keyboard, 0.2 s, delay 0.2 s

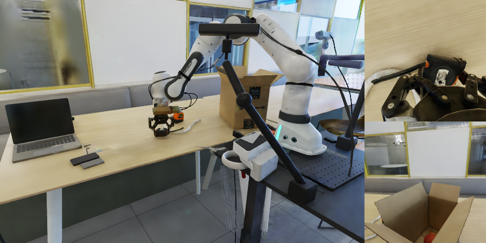R -115 482 1182, 0 100 -1, -96 0 -28, 73. Camera 496, 0 33 95, 100 0 0

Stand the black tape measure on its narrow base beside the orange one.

> z11
